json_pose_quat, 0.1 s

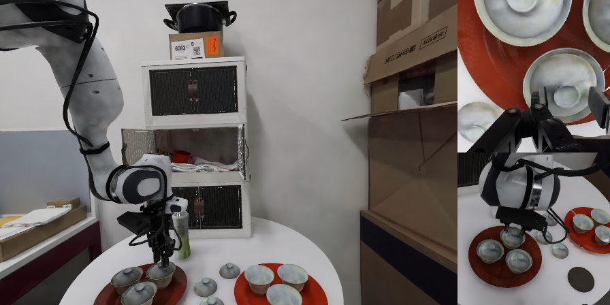R 497 53 82, 0 0 -100, 32 95 0, 45. Camera 25 -382 459, 92 37 -6, 37 -93 -4
{"arm": {"position": [0.497, 0.053, 0.082], "rotation": [0.001, 0.163, 0.987, 0.002], "gripper": 0.045}}

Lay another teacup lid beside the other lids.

{"arm": {"rotation": [0.000, 0.163, 0.987, 0.003]}}
